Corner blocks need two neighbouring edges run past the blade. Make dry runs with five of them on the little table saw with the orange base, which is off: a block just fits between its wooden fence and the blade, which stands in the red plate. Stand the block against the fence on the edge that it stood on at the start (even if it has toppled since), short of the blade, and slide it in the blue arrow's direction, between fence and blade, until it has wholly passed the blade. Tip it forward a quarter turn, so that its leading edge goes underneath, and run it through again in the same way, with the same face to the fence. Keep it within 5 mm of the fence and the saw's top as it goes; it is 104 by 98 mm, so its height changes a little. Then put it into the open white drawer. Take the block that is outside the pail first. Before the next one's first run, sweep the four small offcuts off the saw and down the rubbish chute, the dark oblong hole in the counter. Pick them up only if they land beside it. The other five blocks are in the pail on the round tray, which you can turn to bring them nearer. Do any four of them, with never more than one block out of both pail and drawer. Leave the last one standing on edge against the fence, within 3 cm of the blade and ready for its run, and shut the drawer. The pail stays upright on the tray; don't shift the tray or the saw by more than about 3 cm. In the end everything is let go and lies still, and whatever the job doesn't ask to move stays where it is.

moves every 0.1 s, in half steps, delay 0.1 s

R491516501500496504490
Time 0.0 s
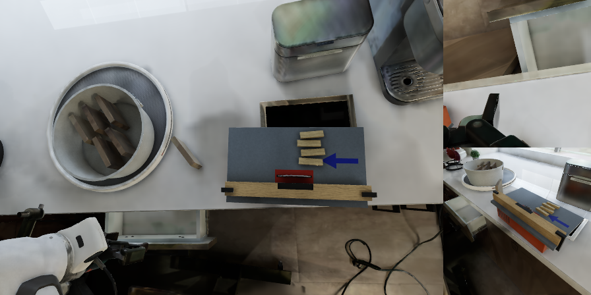C576 R416669223522598502405521523088e435581109

R482532501501492509489
R470552501500488515476
R461566500501484520485
R457574500502482522471
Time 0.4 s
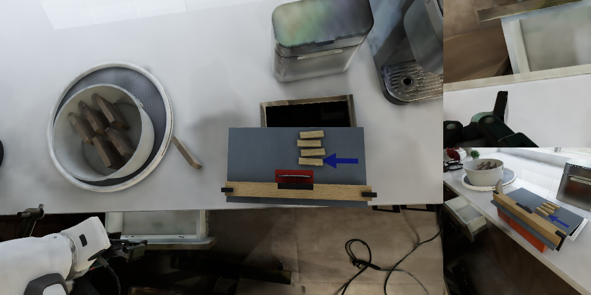C576 R412674223517598503403516520067e436580110

R457574500502480522480
R460574499502480522473
R459574501501480524482
R457576500501480524470
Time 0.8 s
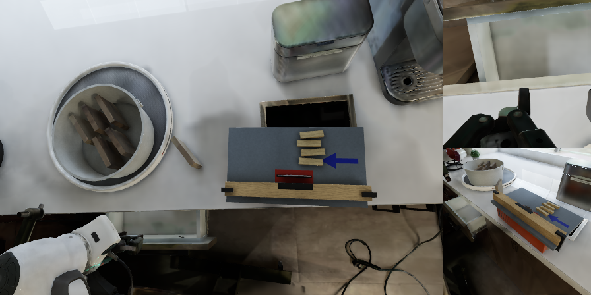C576 R407684224508600505401508512044e438579113

R457578500501480524477
R461584501502482522472
R464590503501484520482
R471580501500486515489
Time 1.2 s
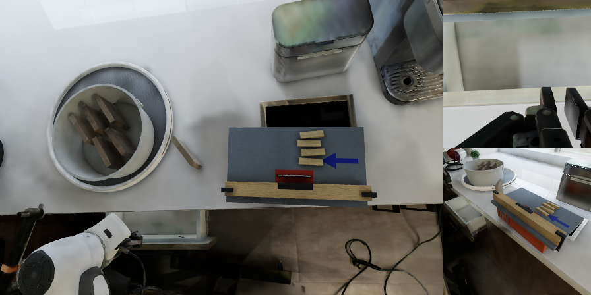C576 R401696224497600507400497503010e439577119

R478582502499490513495
R481586503500492511500
R487574506499494508500
R491582505500496506500
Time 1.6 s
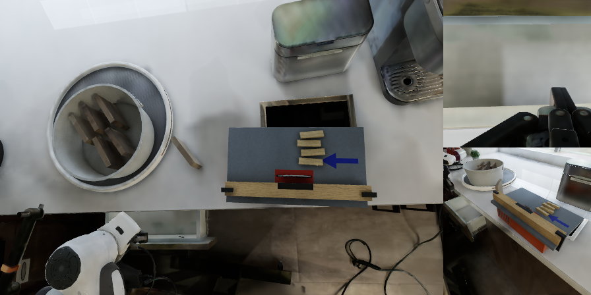C576 R398710223491599507400492498001e438576131

R493586506
R494570504
R495570502
R495568502497498501500
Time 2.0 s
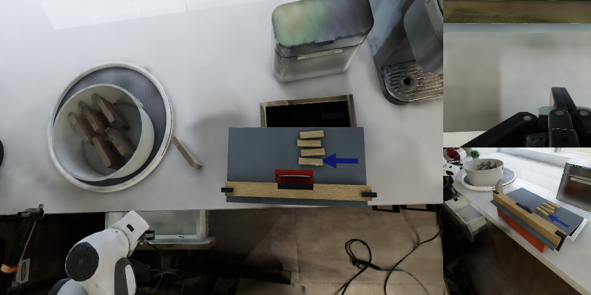C576 R398721224490599507400490498001e436576144

R495568502
R497572501497496501500
R497572503
R499572504496498500500
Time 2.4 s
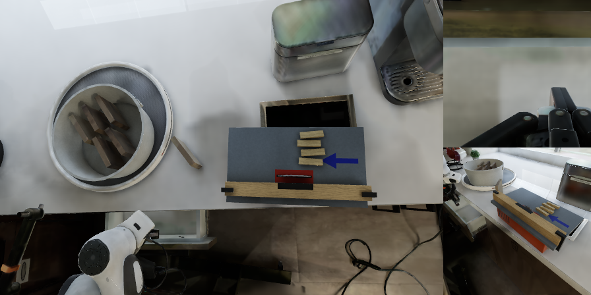C576 R398730223490599506401490497001e435577154

R499568502
R499560504496500500500
R498544506
R497530501496502500500
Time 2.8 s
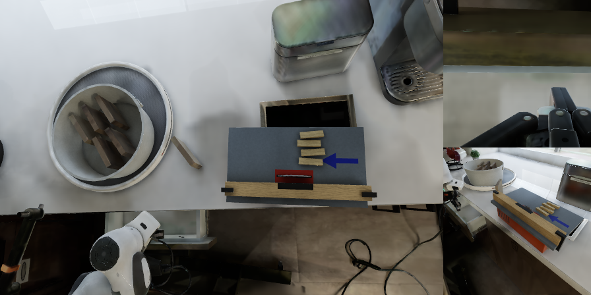C576 R398739221490599503401490495001e433580165

R497520497496502500500
R498510499
R497504497496502499500
R498500495
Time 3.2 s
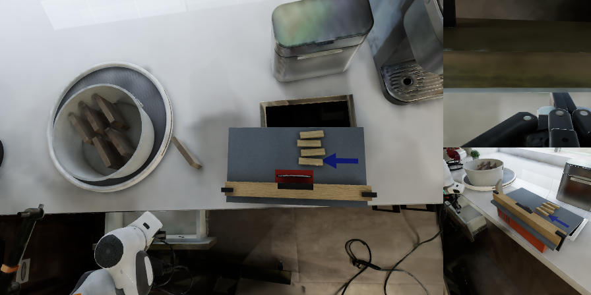C576 R398743219490600501401490495001e433582169

R497500492
R498498488496502499500
R499498482494502498500
R497498480494502498500
R499498482494502498500
R498496484
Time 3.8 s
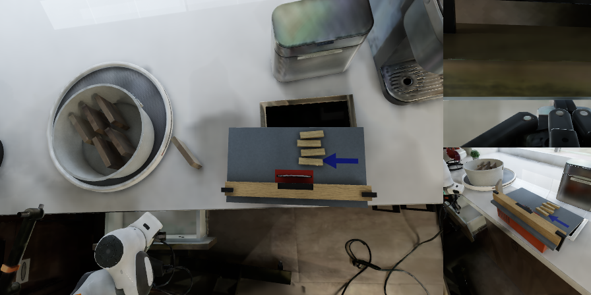C576 R398743218490600500401490495001e432582169

R499496487
R499496487
R499496487
R499496487
R499496487
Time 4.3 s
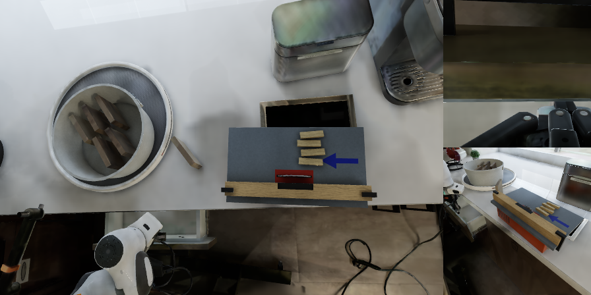C576 R398743218491600499401491496001e432582169

R498496488
R499496491
R498496495
R499496497
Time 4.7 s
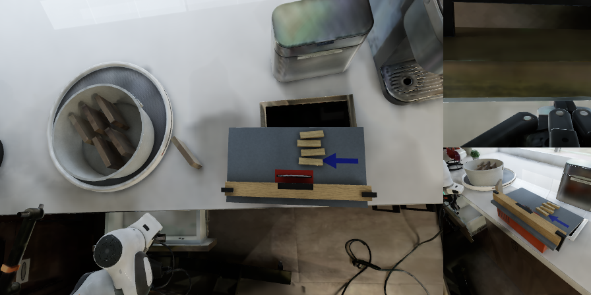C576 R398743216491600498400491497001e432582169

hold
hold
hold
hold
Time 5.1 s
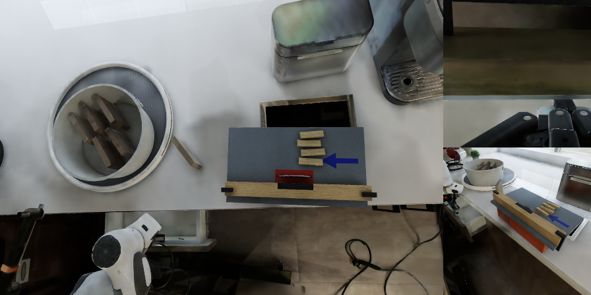C576 R397742216491600498400491496001e432582168

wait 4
R503500482493500495500
R503500465487500490500
R503500443478500485500
R504500431474500483500
R506500427471502480500
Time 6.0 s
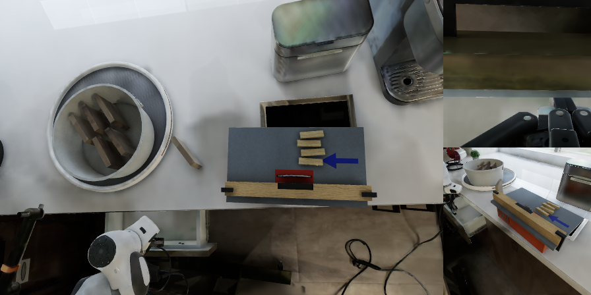C576 R398743209497599490400497497001e432581166

R505498429471502480500
R503498434471500480500
R501498444474500483500
R498500462481500488500
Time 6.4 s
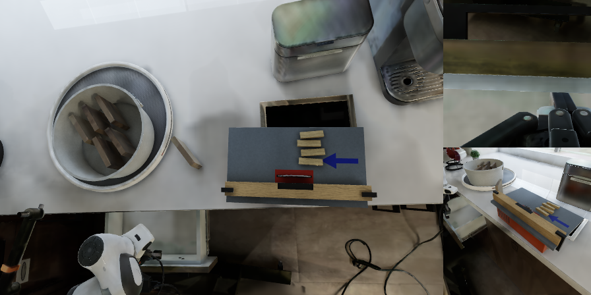C576 R399742198507597476400507497001e431580163

R496500473486502492500
R494502478488502493500
R493502486491502496500
R491502485491500496500
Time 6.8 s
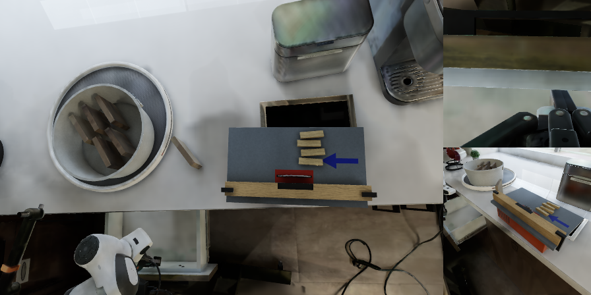C576 R400742193511595471401511497001e430580163

R491502485491500496500
R490502483491500496500
R490502483491500496500
R489504480491500496500
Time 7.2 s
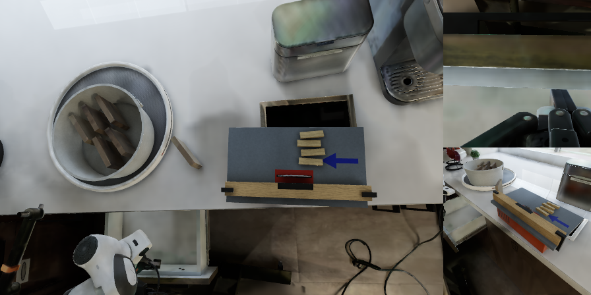C576 R400742191513594469401513497001e430580163

R489504480491500496500
R489504485493502497500
R489504491492502499500
R487504495
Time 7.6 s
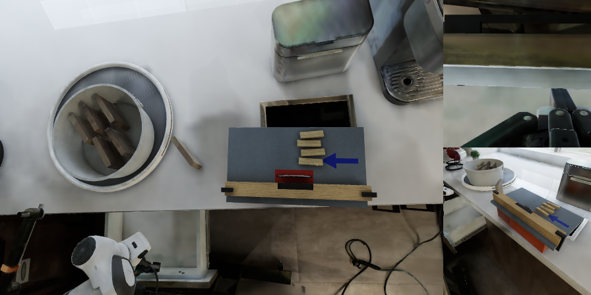C576 R400742188515593467401514497001e430580163

R487504499
R486504498
R485504500
R485506500
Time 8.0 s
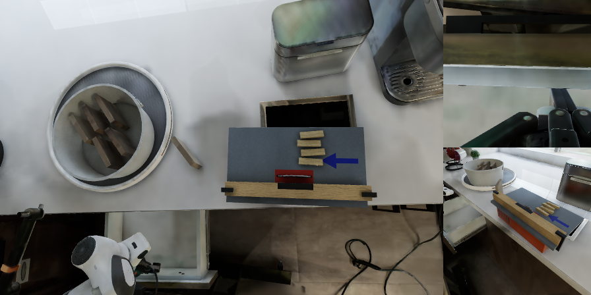C576 R400742188515593466401515497001e430580163

R487506501
R488506502
R491504501
R495502502
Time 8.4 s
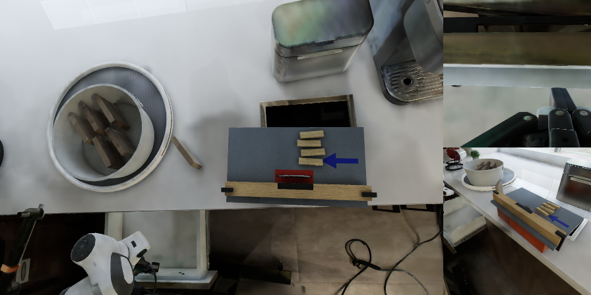C576 R399742188515592464401515497001e429581164

hold
hold
hold
hold
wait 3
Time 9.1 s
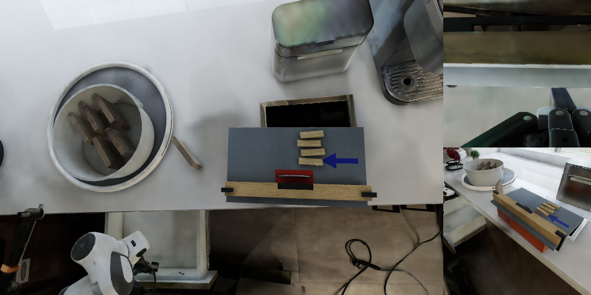C576 R398743188514592463401514497001e429581165

hold
hold
hold
R504482512
R504466523
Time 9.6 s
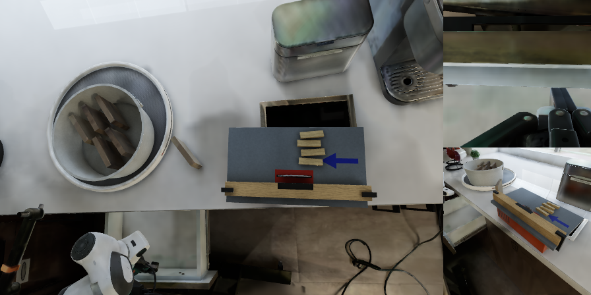C576 R398742188514592463401514497001e429581164

R506438539502498501500
R509414553
R516386567504496500500
R522366574504496500500
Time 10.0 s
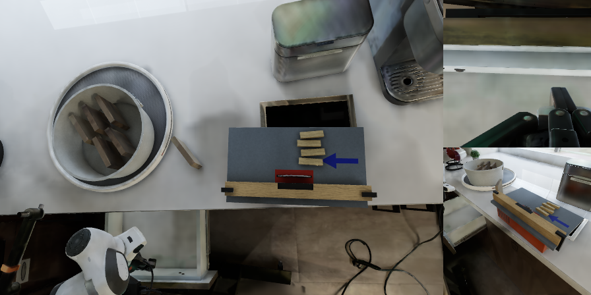C576 R398734194514592464401513496001e432579158

R530352577504494501500
R531346577504494501500
R536350581506492502500
R541356586507490503500
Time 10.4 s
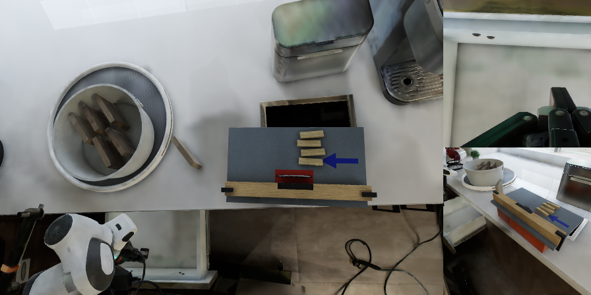C576 R400715203514593466401512493001e436576147

R549366593507484503500
R559374599509478504500
R568386609511474504500
R574396616511470504500
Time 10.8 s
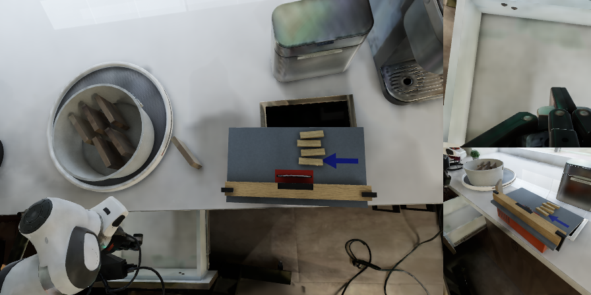C576 R405695216511595471401507485001e439575138

R572420611511472504514
R567440602509474504505
R563454594507476503500
R551470572504482500495
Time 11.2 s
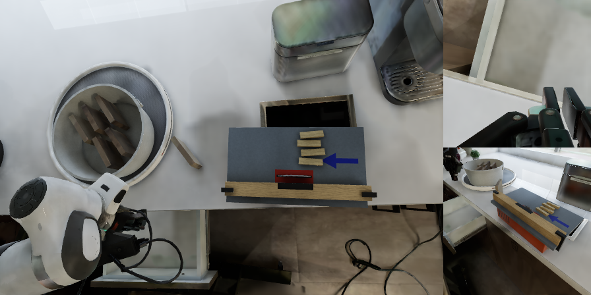C576 R414682233509598481405503470005e441575138

R551480577503482499511
R553488582503482499511
R559490595504480500510
R553494584504484500500
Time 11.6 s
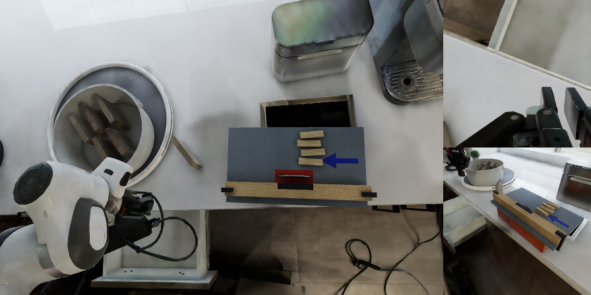C576 R419678242508598484408501461017e441575141

R552500590506486500514
R554506597509484499514
R559508606509482499514
R552510590507486499506
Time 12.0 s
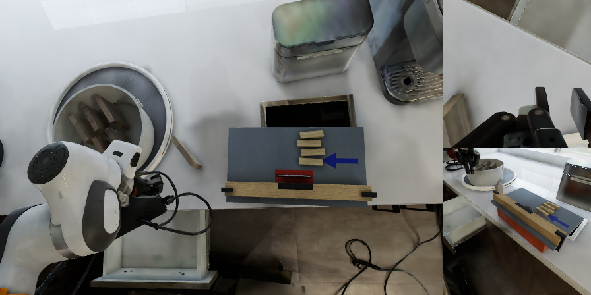C576 R425677252506599488412499453031e442576147

R555512593507486499515
R554512597507486499515
R555512598507486499512
R553512593507486499500
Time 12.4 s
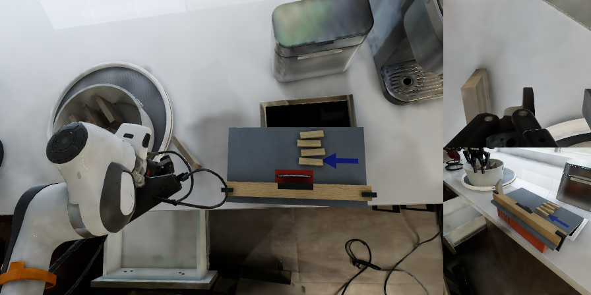C576 R429677261504599491415499448044e442577153

R543514571505490498500
R537512562505492498511
R533512557505494498511
R532510554505494498509
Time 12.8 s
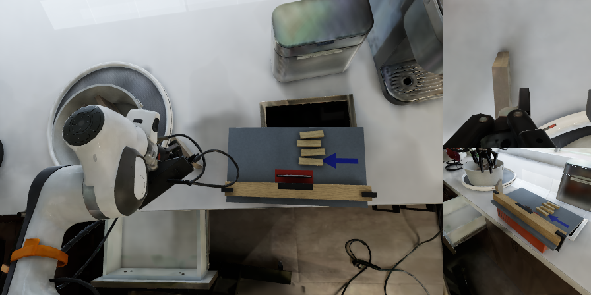C576 R434678269503600493418498442056e442578159

R532510549503496497500
R529510546503496497500
R528510544
R528510544503496499500
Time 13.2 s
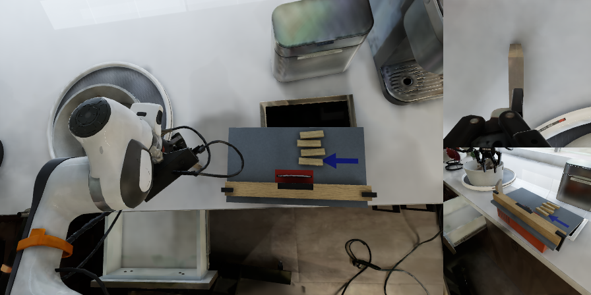C576 R436678273503600494420499440056e443579162

R528510542
R527510541504498500500
R523510535
R518510529
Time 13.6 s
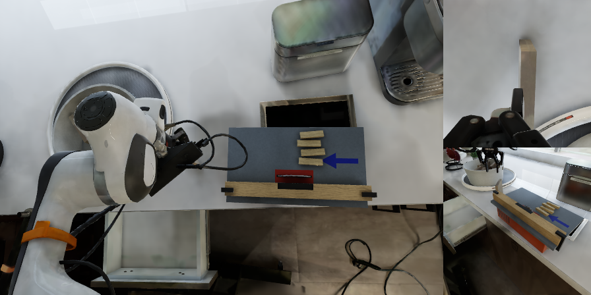C576 R437678275503600495421499439056e443579163

R516510524
R514510523
R514510519
R510508513
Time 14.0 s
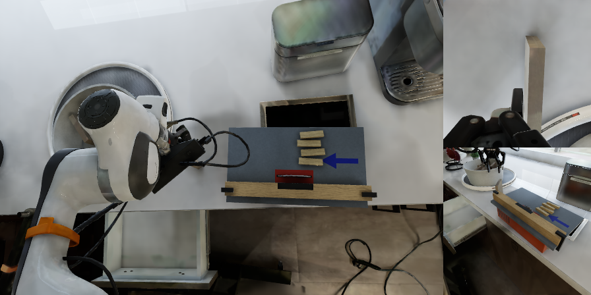C576 R438679277502600496421499439056e443580165

R506504507
hold
hold
R501496498
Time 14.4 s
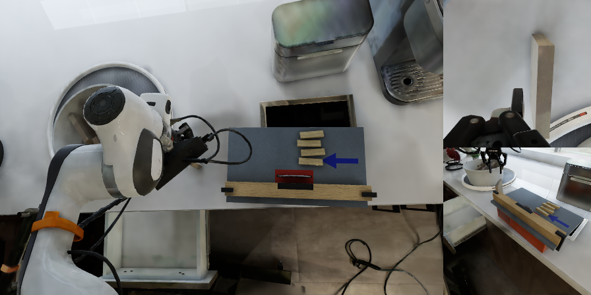C576 R439680279502600496421499439056e443580166

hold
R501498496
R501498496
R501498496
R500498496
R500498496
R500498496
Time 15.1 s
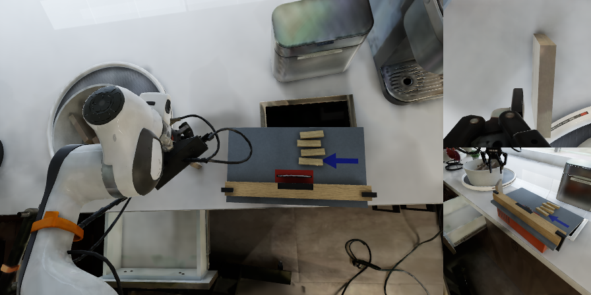C576 R440680279503600496421500439056e443580166

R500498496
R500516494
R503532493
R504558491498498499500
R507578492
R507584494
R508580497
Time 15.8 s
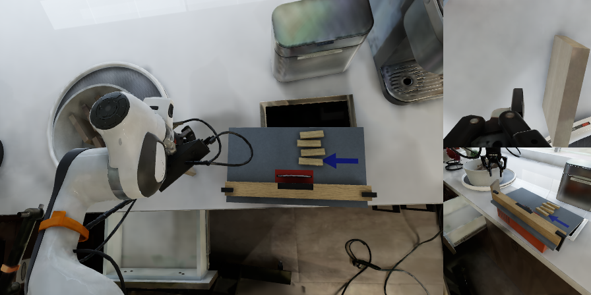C576 R440687278503600495421500438056e443581168

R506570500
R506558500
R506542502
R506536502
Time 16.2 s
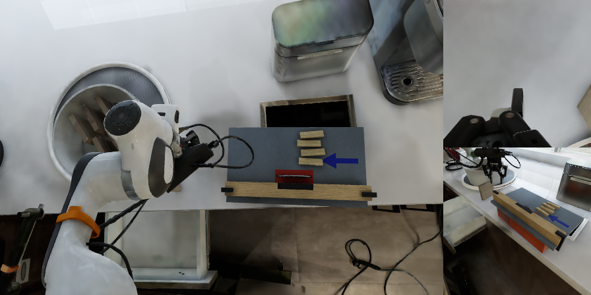C576 R440696277503600495421499438056e443582171

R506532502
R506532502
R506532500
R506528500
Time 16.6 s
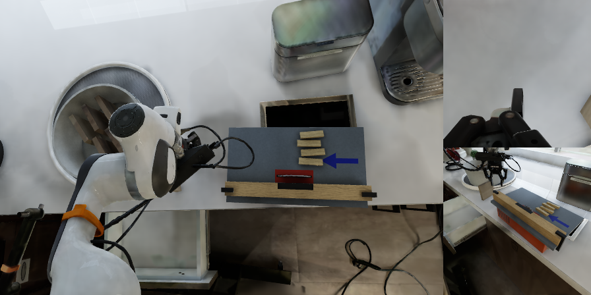C576 R440699277503600495422500438056e443583172

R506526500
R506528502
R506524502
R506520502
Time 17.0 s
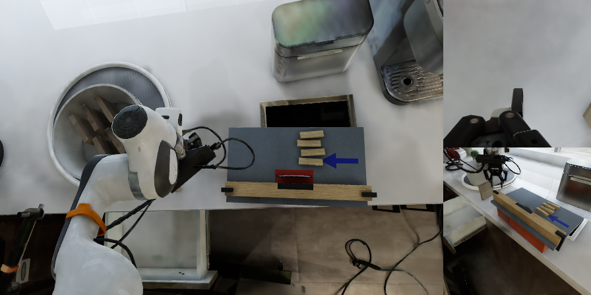C576 R440701277503600495422500438056e443583173

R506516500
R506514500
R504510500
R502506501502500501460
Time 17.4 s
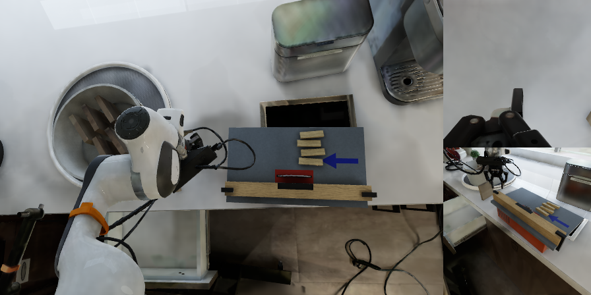C576 R441703277503600495421500438056e443584174

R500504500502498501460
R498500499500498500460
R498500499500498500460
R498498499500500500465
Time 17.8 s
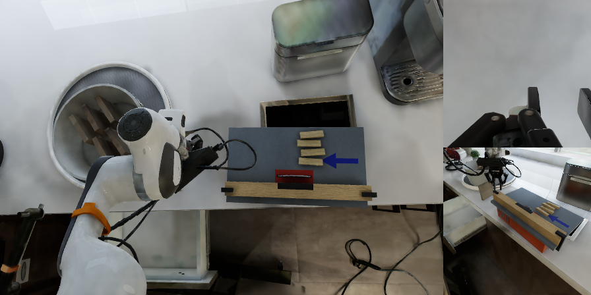C576 R441703278503600496422500438026e443584174

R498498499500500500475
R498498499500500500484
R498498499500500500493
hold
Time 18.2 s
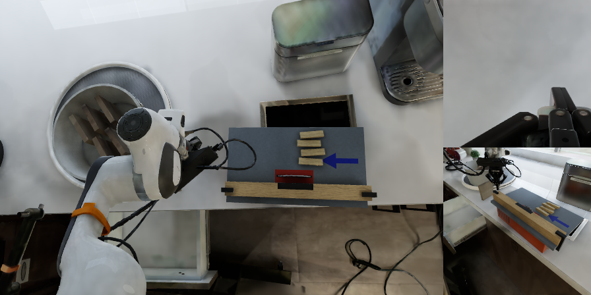C576 R441703278503600496422500438000e443584174

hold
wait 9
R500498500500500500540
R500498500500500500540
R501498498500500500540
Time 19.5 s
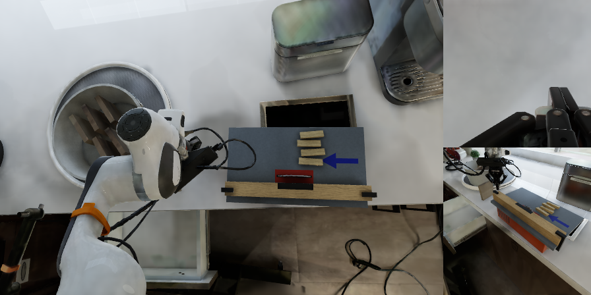C576 R441703278503600496422500438007e443584174

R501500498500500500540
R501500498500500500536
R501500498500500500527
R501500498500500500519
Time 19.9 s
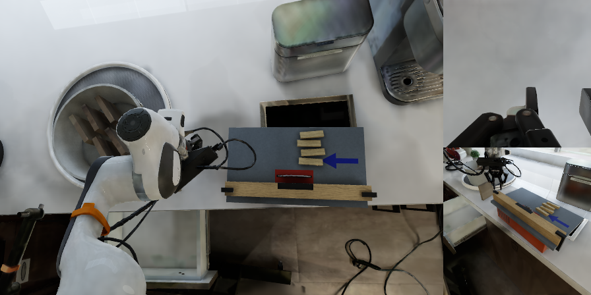C576 R441703278503600496422500438042e443584174

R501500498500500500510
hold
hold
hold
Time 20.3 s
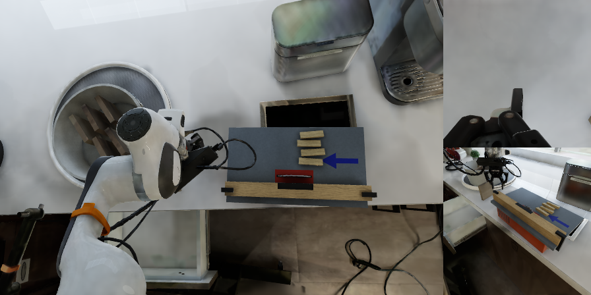C576 R441703277503600496422500438056e443583173

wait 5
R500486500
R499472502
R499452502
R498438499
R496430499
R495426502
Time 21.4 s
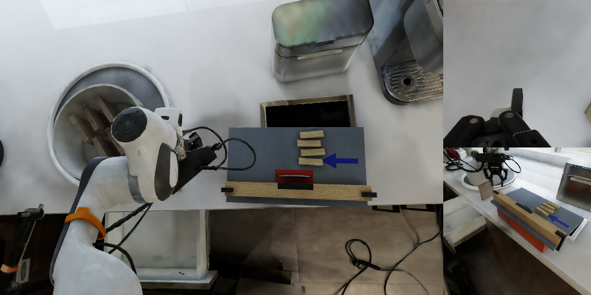C576 R441697277503600497422501438056e443582171

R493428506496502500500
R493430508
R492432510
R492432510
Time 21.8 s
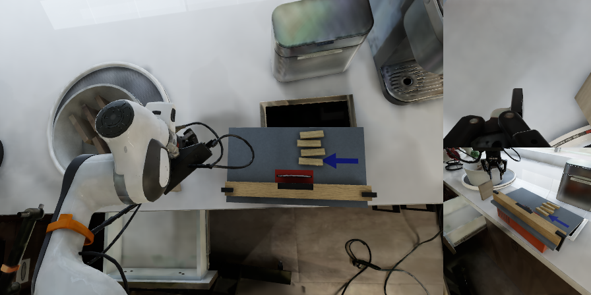C576 R440686278504600497422501438056e443580166

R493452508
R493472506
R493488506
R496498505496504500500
